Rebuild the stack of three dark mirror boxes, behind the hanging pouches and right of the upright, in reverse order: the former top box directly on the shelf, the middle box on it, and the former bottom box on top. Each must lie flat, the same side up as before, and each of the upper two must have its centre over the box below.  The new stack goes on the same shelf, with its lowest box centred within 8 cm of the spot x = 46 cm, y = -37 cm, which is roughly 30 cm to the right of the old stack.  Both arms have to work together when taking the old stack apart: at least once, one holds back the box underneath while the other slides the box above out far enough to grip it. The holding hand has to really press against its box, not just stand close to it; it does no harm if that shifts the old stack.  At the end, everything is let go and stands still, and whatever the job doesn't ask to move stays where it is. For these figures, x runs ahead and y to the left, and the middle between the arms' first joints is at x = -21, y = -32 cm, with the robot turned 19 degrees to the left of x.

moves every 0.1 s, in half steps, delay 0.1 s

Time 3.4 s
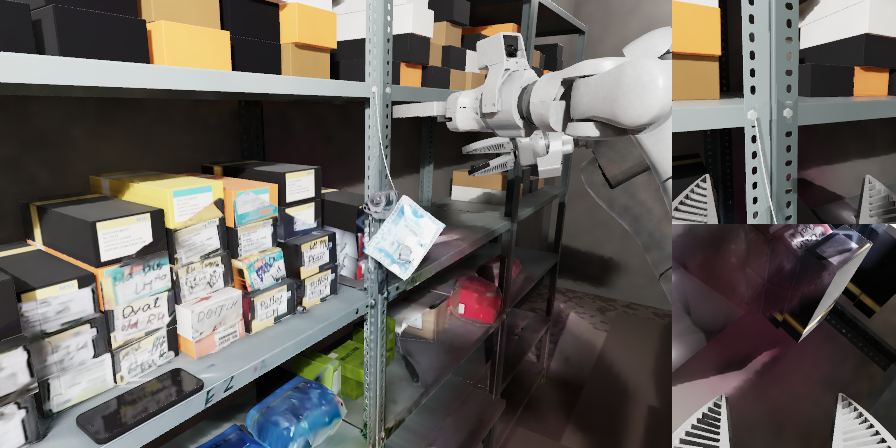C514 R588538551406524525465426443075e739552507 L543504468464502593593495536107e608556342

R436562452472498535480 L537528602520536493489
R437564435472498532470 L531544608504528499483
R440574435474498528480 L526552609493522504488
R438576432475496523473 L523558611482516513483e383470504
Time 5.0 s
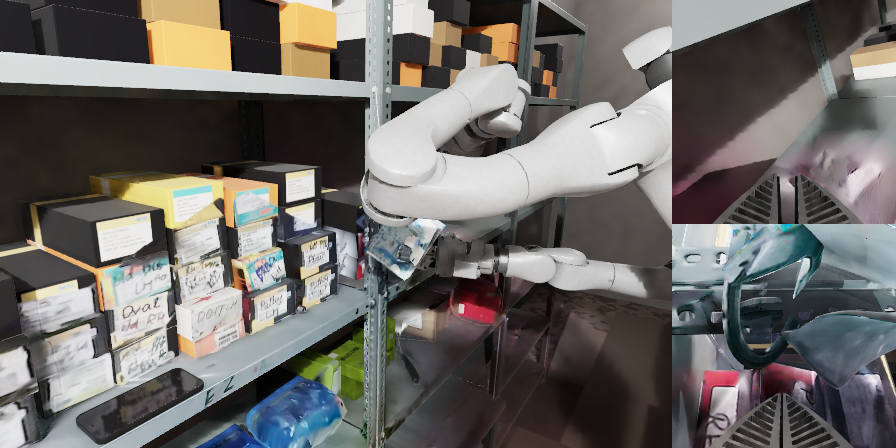C514 R533583513402495517505400499000e698587474 L567527535490533594593536498009e523511393

L510412521497490549500e572216536
L480422514499480548496e618208513
L457430508498474547500e662210502
L414450504496462545500e708218505
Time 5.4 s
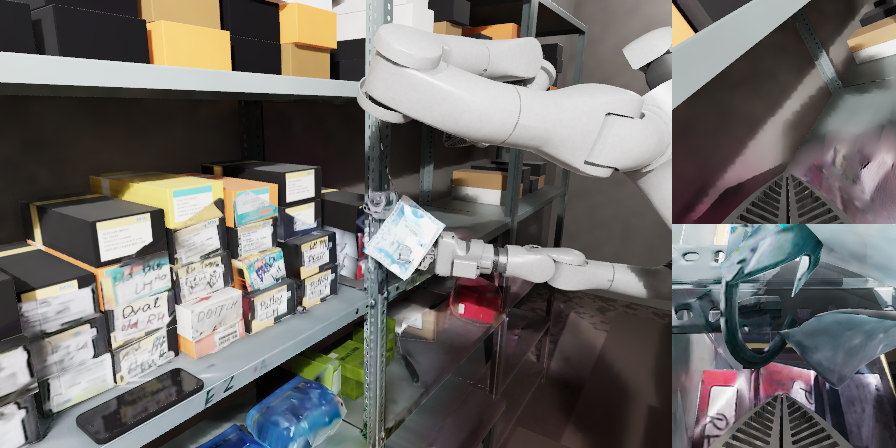C514 R533582513402494518506400499000e698588474 L572522538483534592585552496000e529478403

L375466501493452545500e748238524
L333488497492442541500e764280549
L303504493493436538500e759334580
L300512493493438532500e714400605
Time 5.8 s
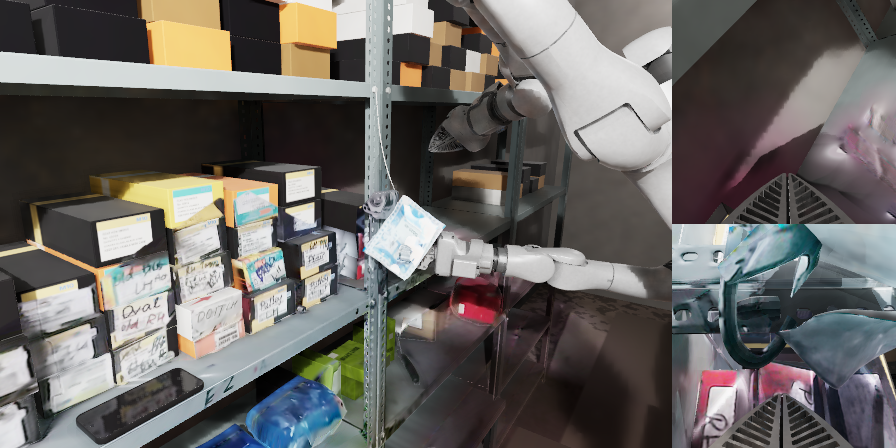C514 R533582513402494518506400499000e697588474 L557526538458539582576565508000e554446411

L340522499495452522500e641466614
L379546503492464509500
L391562501491466502500
L399564499492468499500e520532595
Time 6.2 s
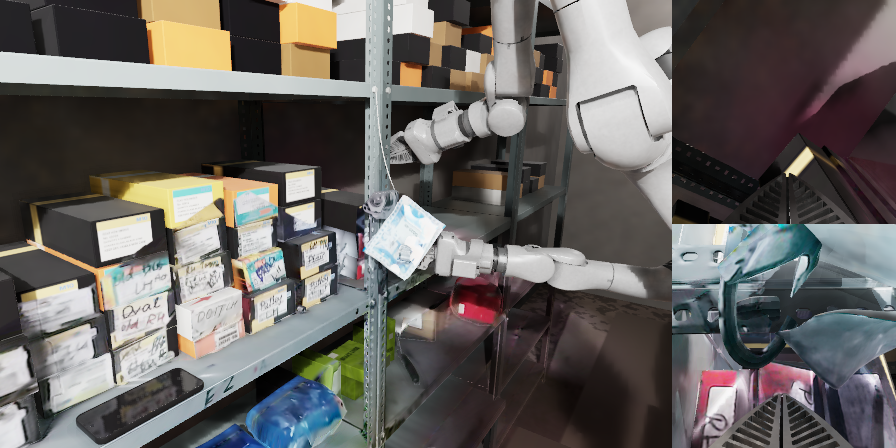C514 R533582513402494518506400499000e697588474 L525533537429536561562574528000e580437431

L412560501493474501500e517536585
L427550504494480500500
L438548500496480498500
L456536498496486498500e519524544
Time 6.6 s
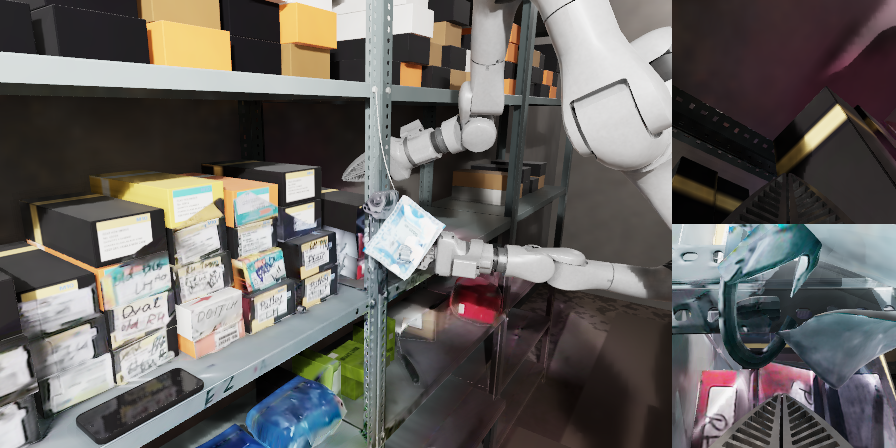C514 R533582513402494518506400499000e697588474 L507544537419538545556575536000e581443446

L473526499496492498500e534516534
L488504505
L495496504
hold
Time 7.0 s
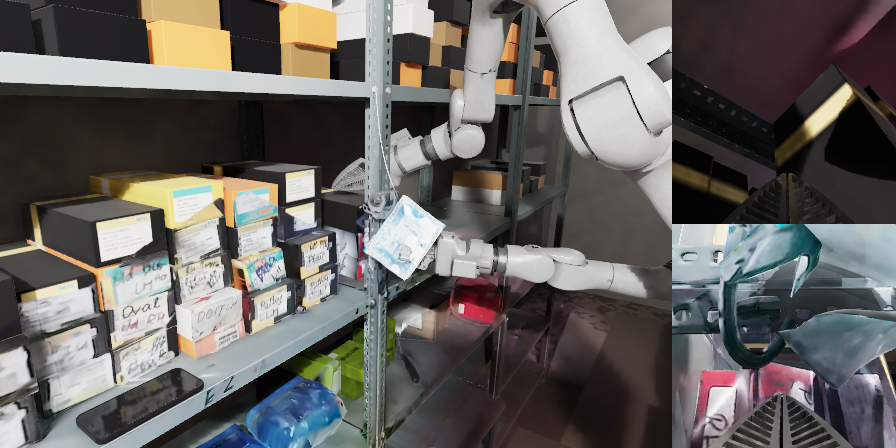C514 R533582513402494518506400499000e697588474 L502549536417540539555575538000e584446452

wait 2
R500500503 L500502500
R497500505
R495500507 L500504500e533504511
R495502507 L499506498e540504513
R495502507
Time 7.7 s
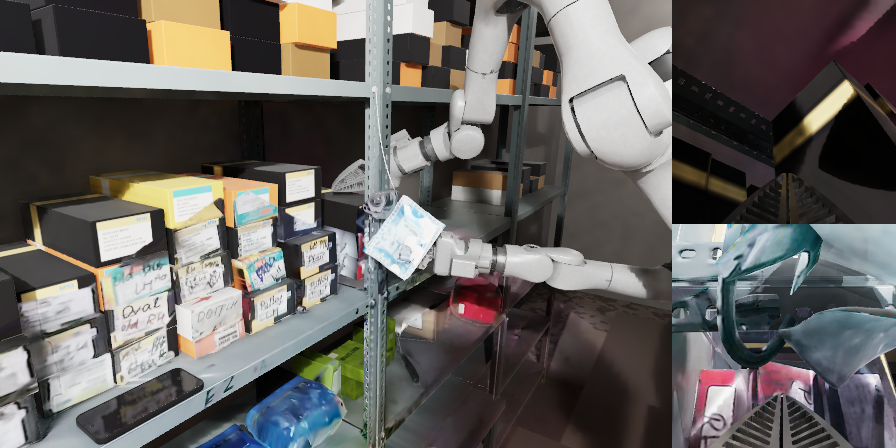C514 R532582514402494518506400499000e697588475 L502550536417541539555574538000e587447453

R495500507 L501502502
R495500507 L502506499
R496502508 L500506497
R495502510 L500508497
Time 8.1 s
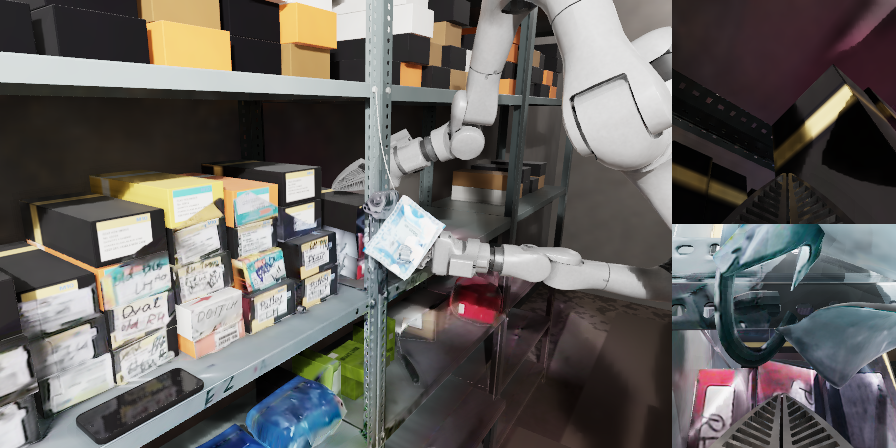C514 R531582515402494518506400499000e696588475 L502549537417540540554575538000e590447454

R495500510 L500510497e509506508
R496500508 L500508497e511504507
R496500508 L502506499
R496502508 L502506499
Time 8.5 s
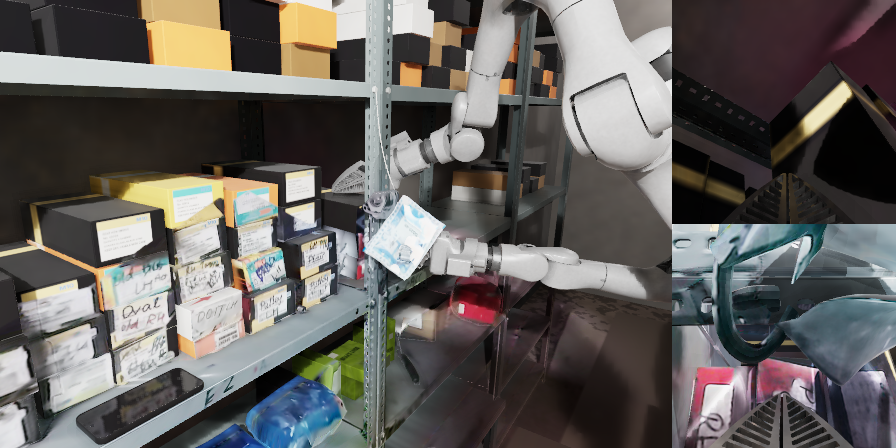C514 R530582516402494517506400499000e695589476 L502550537417540540554575538000e591448455

R495502510 L500506497
R495502510 L500508497
R495500510 L500510497
R498500507 L502512496
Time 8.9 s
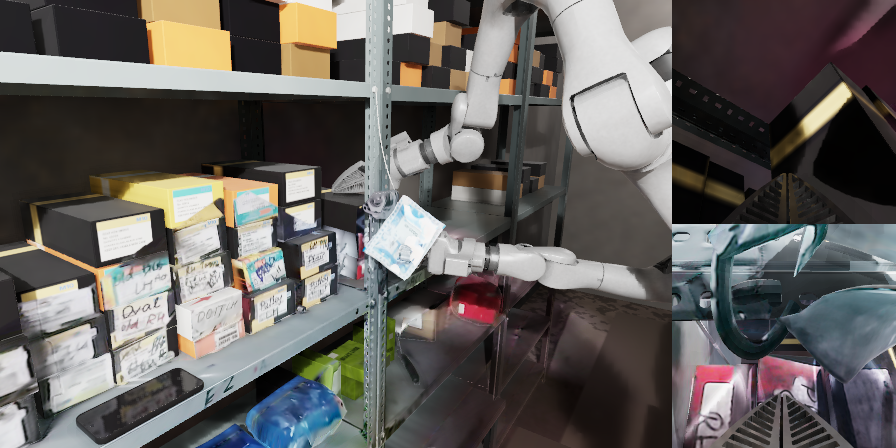C514 R529582517402494517506400499000e694589476 L502551537417540540554575538000e591448455

R501500504 L500512497
R501502504 L500512497
R501502504 L500510497
L500510497
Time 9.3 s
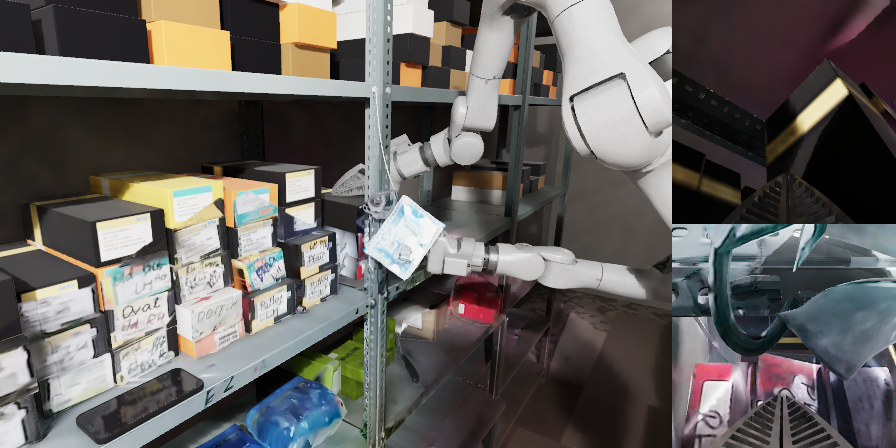C514 R529582517402494518506400499000e693589477 L502552537417540540555575538000e590449456

L500510497
L500512497
L500510497
L500500500
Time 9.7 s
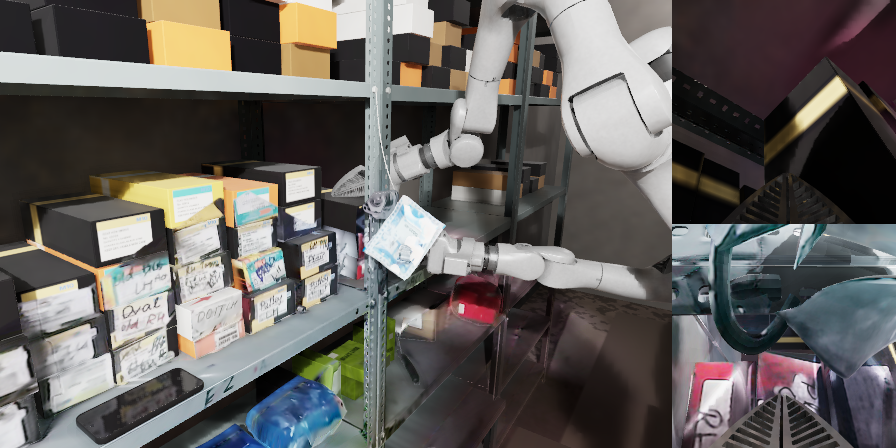C514 R529582517402494518506400499000e693590477 L502553537417540540554575539000e590449457

hold
L502500499
hold
hold
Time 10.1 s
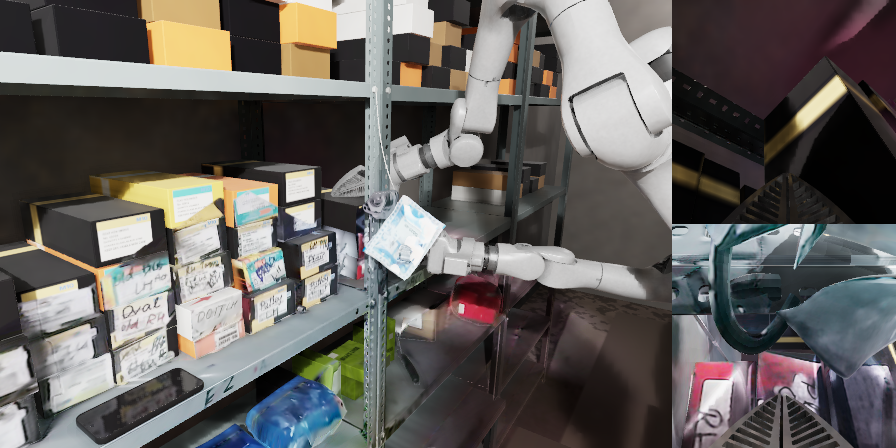C514 R529582517402494518506400499000e693590477 L501553537417540539554575538000e590449457

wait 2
R495500504 L503502500
R494500508 L503502500
R492498509 L507504502
R492498509 L513506502
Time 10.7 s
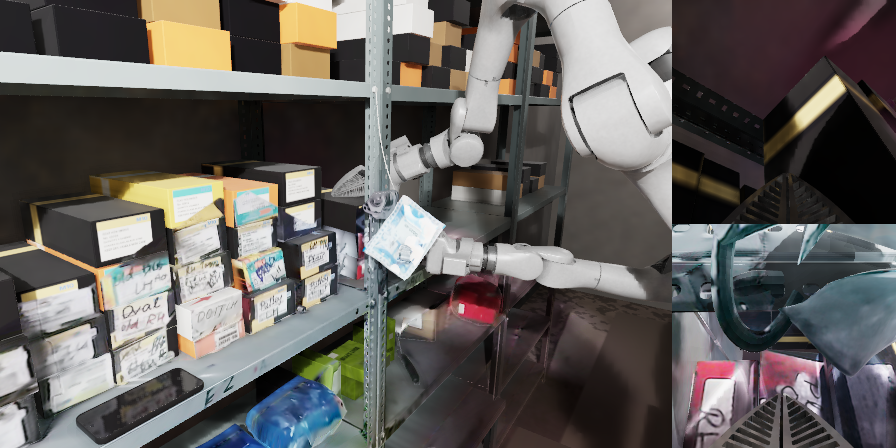C514 R528583518402494517506400499000e692590477 L502553537417540539554575538000e590449457

R494498508 L517508501
R495498507 L523510502
R495498507 L528510502
R497498505 L532508504
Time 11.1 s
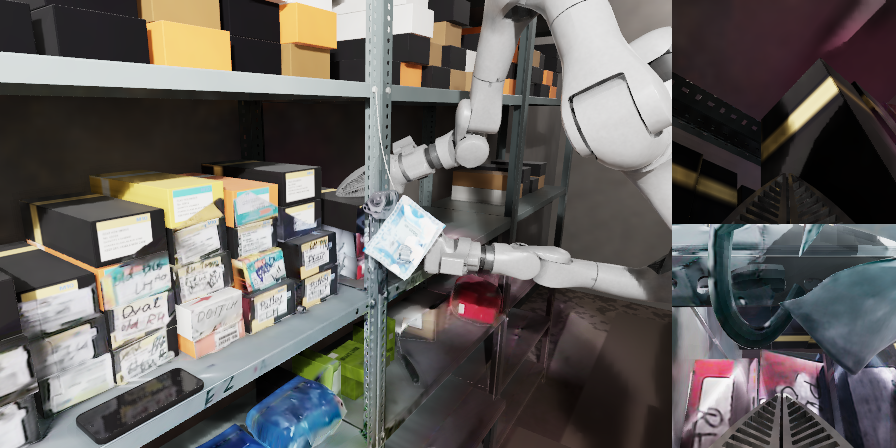C514 R527583519402494517506400499000e691590478 L505553538417539539554575539000e591449457

R497498505 L534508503
R497498505 L534510503
R497498505 L533508501
R497498505 L534508503
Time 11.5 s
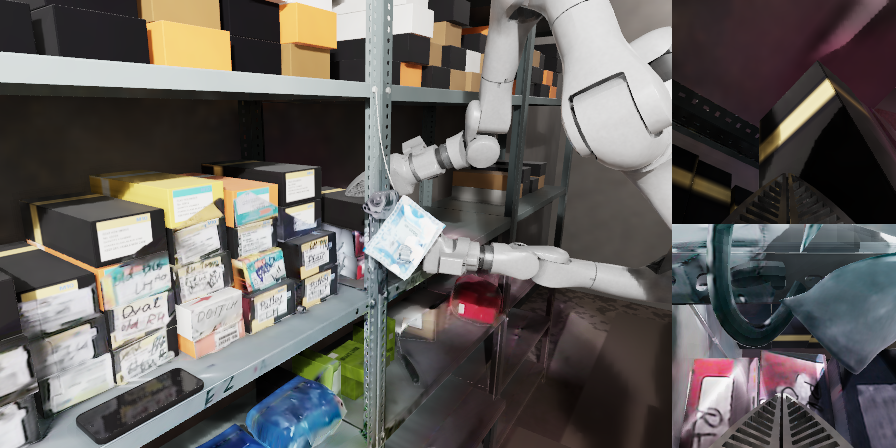C514 R527583519402494517506400499000e691590478 L511553539417539540554575539000e594449457

R498498507 L531510503
R498498507 L525510502
R497498505 L516508500
R498498504 L509508498
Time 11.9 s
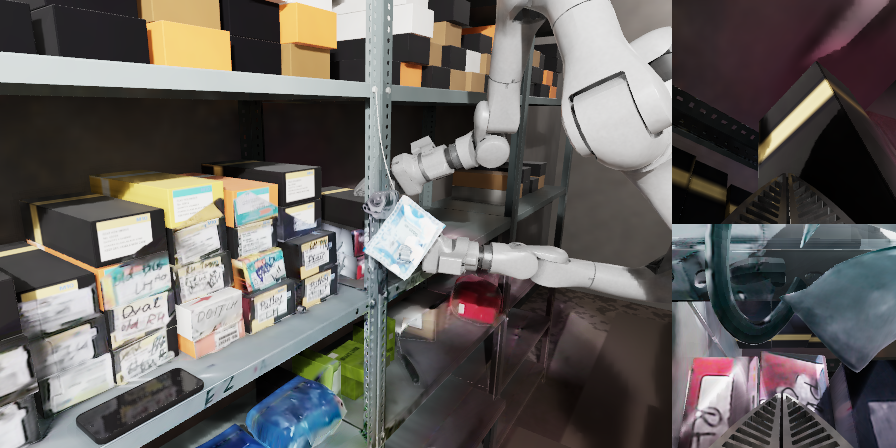C514 R526583520402494517506400499000e690591479 L516553539417539540554575539000e596449457

R500498503 L506510498
L503510497
R500498503 L503508497
L503508497
L503510497
L503510497
R512496495500502500514 L514496491502504496500
R525496487500502500506 L521482485504510492500
R552496469499502498505 L539452469504522486500
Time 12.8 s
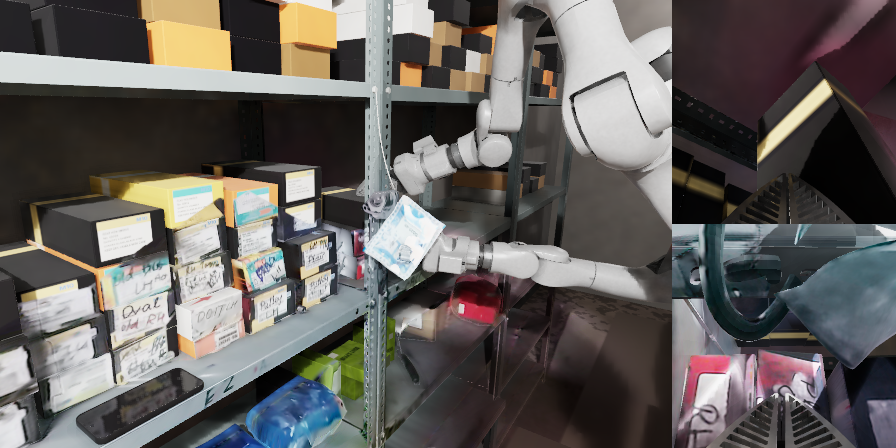C514 R527582520402494518506400500004e692590477 L518553538419541541556574538000e596447453

R569496455499504498500 L553420458507530484500
R575492455499504498514 L568406448511534488500
R576488462499504496513 L575406440510534494500e533446315
R569466492499508496540 L581412434512534495500e530470307
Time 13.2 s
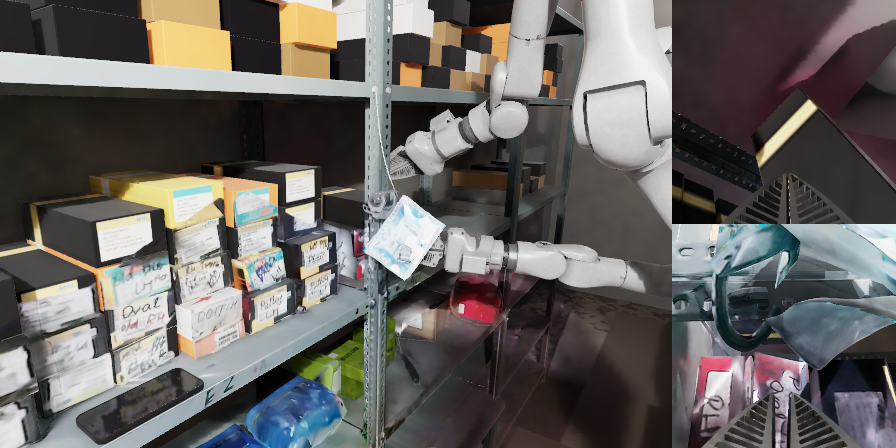C514 R540579514402495521505400500013e704584471 L530540530434546559570566526000e595434426

R560450515498510494538 L582410433516532497500
R544438536499510496540 L576426425515530496500
R530436548500512497534 L566436423512528492500e481566270
R515450540499508498531 L547452442509520495500e470574319
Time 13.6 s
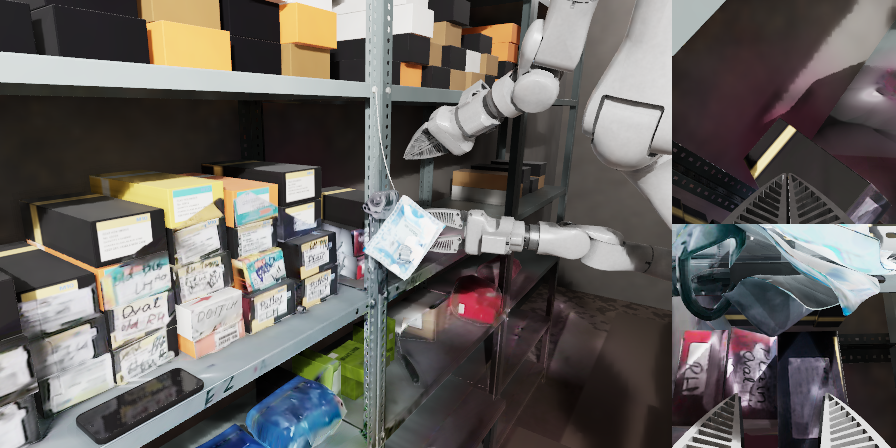C514 R550569518404498528502400500067e712579467 L545527515451544575577562514000e599434388

R507462530499506498517 L534464463507512496500
R502478514500502500507 L517482483504506499500
R501488504 L505490496e486516478
L502500499e485506494
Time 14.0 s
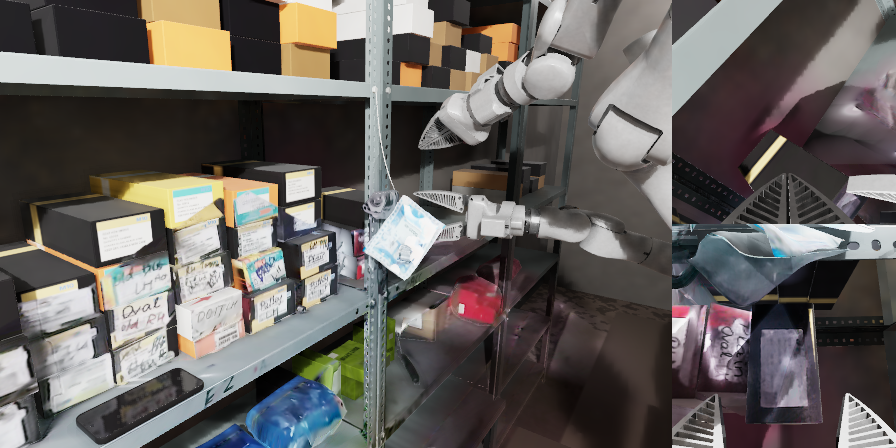C514 R552563523405500531500400501090e711579467 L550521508458542580579560510000e596445364

R500496497
R500496497
R500498497
hold
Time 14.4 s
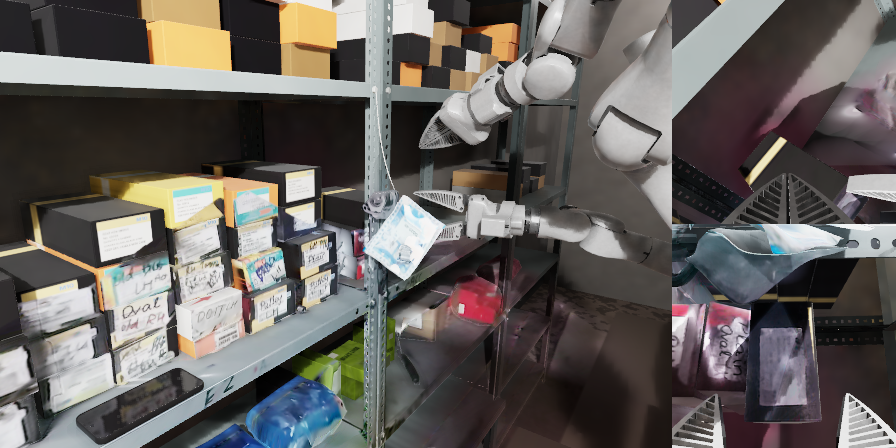C514 R552563523405500531501400501090e710579467 L550521508458542581579560510000e594445363

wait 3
R488500505500504500500
R478500511500508500500
R467500520500508500500
R464498525
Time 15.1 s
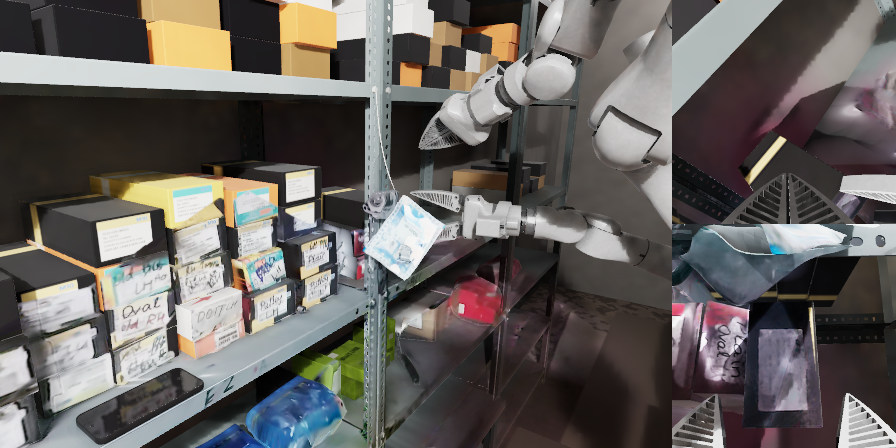C514 R549563524406500534501400501090e707581466 L550521508458542581579560510000e594445364

R468496521
R473496518
R484498509500498500494
R493498504500500500494
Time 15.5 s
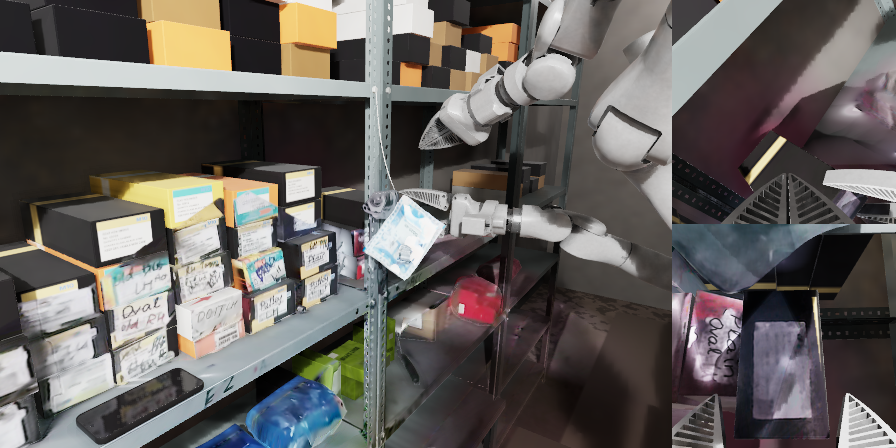C514 R543563528406499535501400501089e700584467 L550521508458542581579560510000e594445364

R498500501500500500488
R500502500500500500488
R499502498500500500488
R500502500500500500488
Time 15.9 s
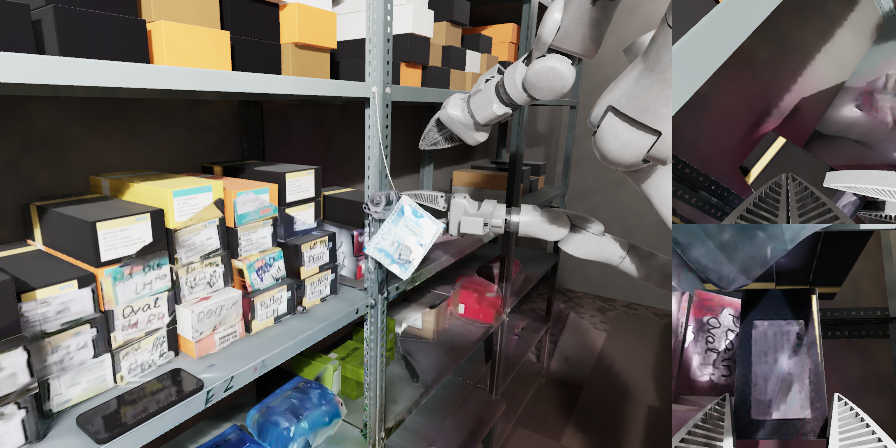C514 R543563528406499534501400501073e699585468 L550521508458542581579560510000e594445364

R500500500500500500488
R500500500500500500494
R500500500500500500494
R500496500500500500494
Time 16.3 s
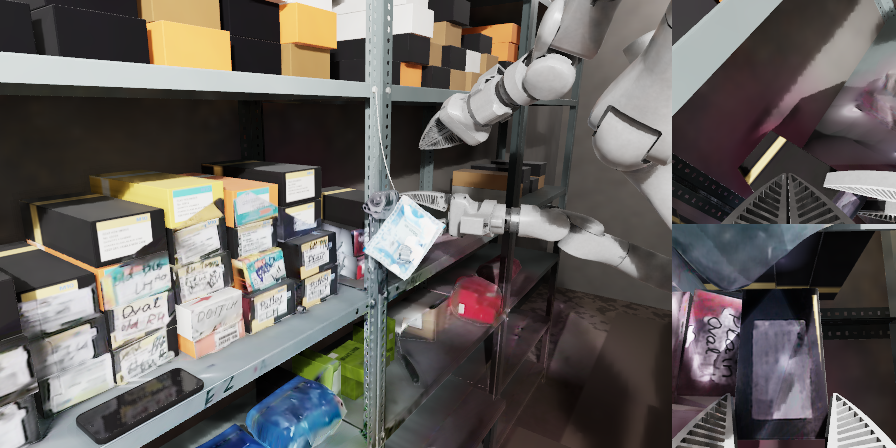C514 R543563528406499534501400501072e699585468 L550521508458542581579560510000e594445364

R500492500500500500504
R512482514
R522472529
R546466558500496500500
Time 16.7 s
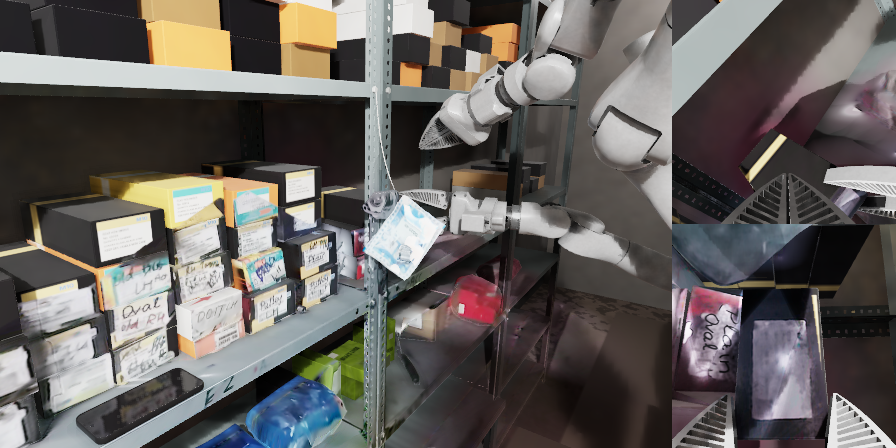C514 R544561530406500535501400501072e700585470 L550521508458542581579560510000e594445364

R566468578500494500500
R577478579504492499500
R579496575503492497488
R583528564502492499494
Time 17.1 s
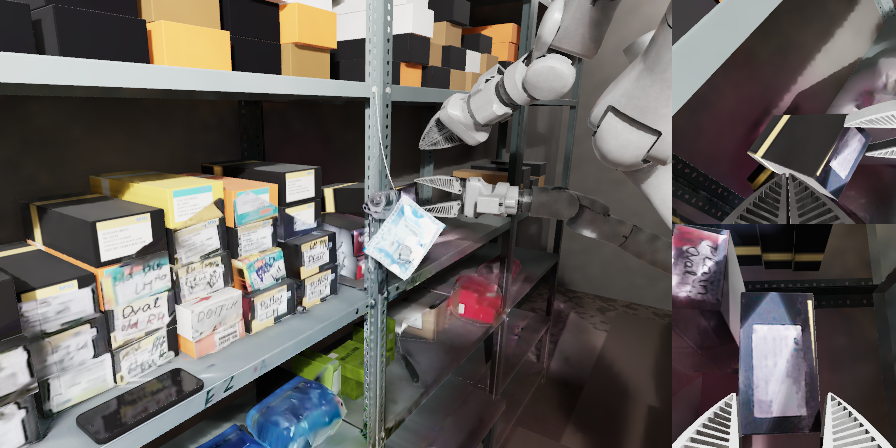C514 R558555548405499532502400501061e708585481 L550521508458542581579560510000e594445364

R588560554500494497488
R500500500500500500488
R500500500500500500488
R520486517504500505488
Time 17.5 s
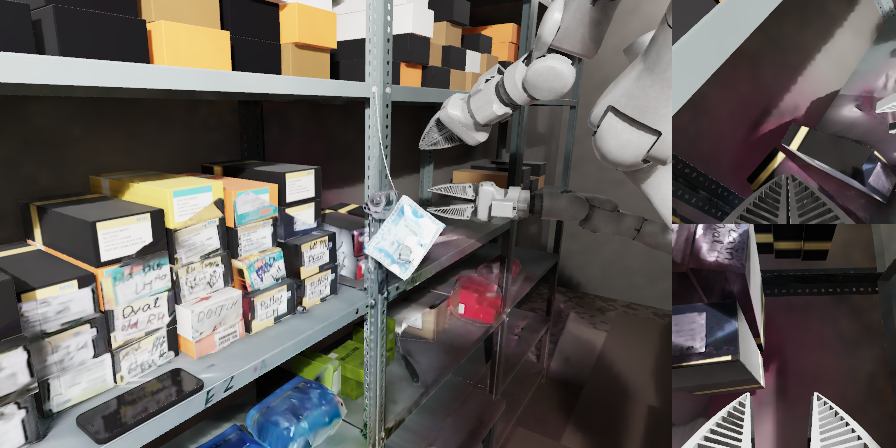C514 R568558556404498529502400500042e717580485 L550521508458542581579560510000e594445364

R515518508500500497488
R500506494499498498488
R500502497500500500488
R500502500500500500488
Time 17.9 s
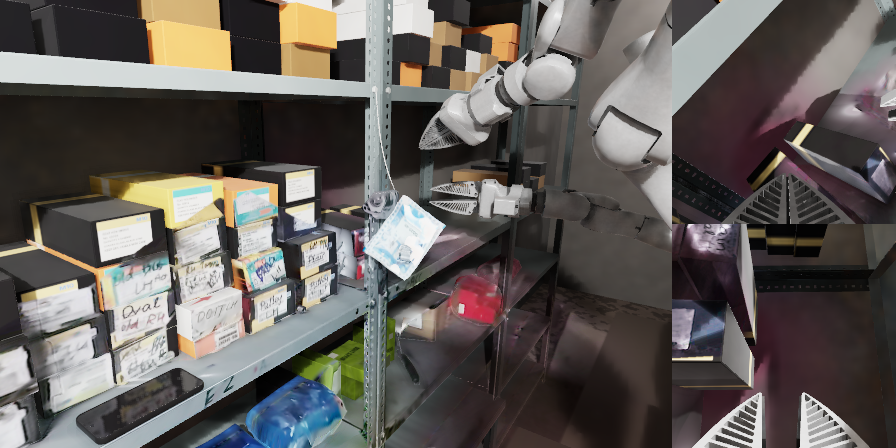C514 R570558557404497529503400500023e718579486 L550521508458542581579560510000e594445364

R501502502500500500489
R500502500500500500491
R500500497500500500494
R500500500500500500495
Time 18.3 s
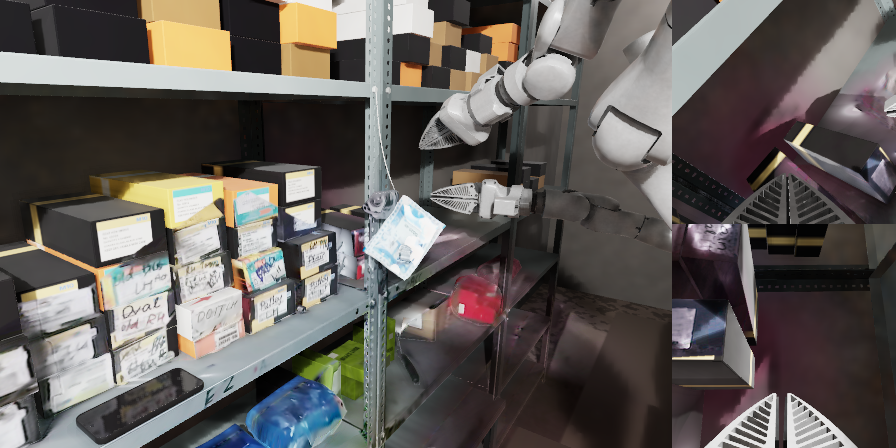C514 R570558557404498529502400500002e718579486 L550521508458542581579560510000e594445364

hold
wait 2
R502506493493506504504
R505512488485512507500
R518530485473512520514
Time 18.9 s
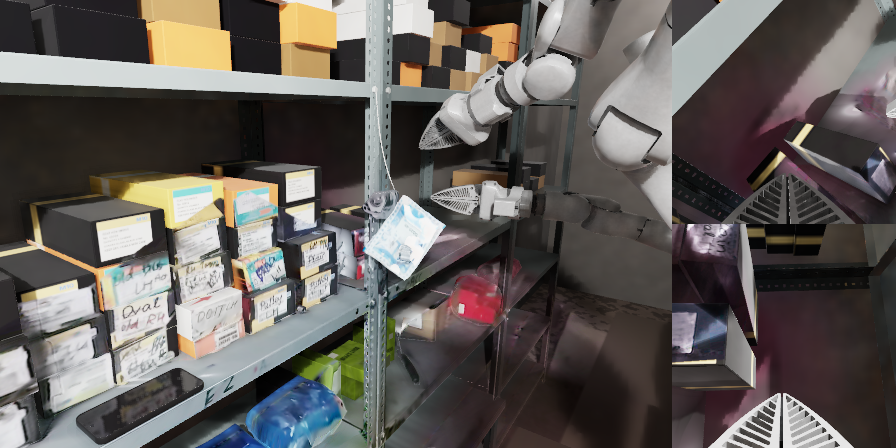C514 R570559556405497532504400503000e718579482 L550521508458542581579560510000e594445364

R528548484463510534509
R534574487458490540519
R536578493459472545514
R530576495459464538525
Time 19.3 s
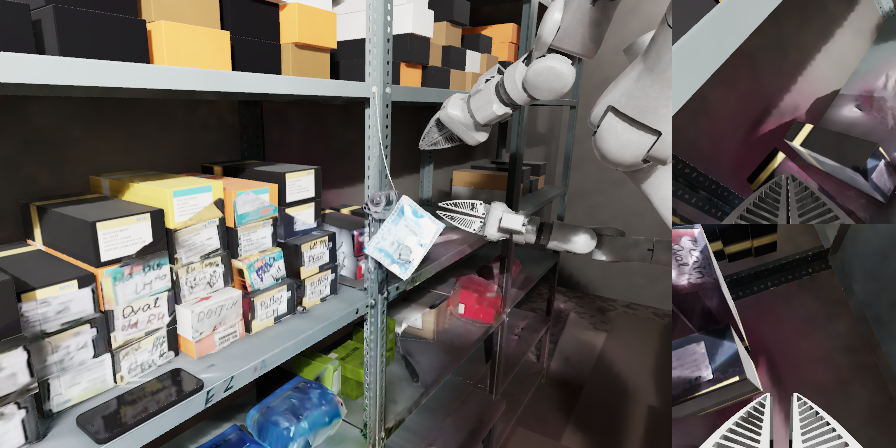C514 R575568553407481533529409529017e718577474 L550521508458542581579560510000e594445364

R519564492456458535519
R507550484450458524527
R498540476445462512519
R486530459440470501527
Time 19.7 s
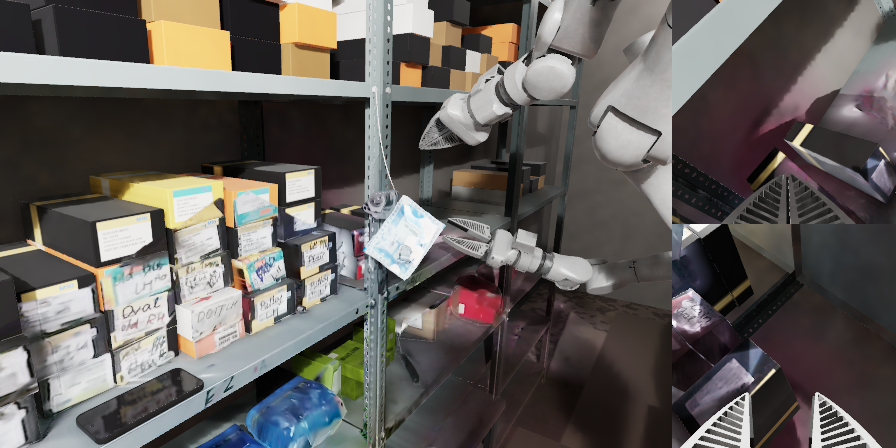C514 R580580551407469517534435568049e718579491 L550521508458542581579560510000e594445364

R478526453435476492519
R469524448433490486526
R462522449435502482519e539466446
R452518459440522485518e508490407
